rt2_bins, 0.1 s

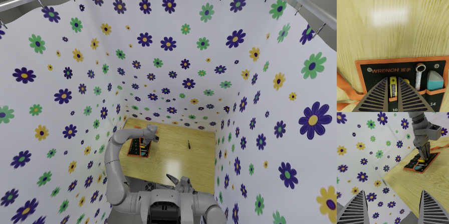R 169 31 185, 40 87 -30, 65 -50 -57, 119. L 526 228 23, 5 30 -95, -99 14 -1, 20. Camera -62 -25 1293, 62 2 -79, 3 -100 -1

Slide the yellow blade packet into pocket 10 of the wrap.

0 128 128 128 128 128 128 2 128 124 127 117 130 131 193
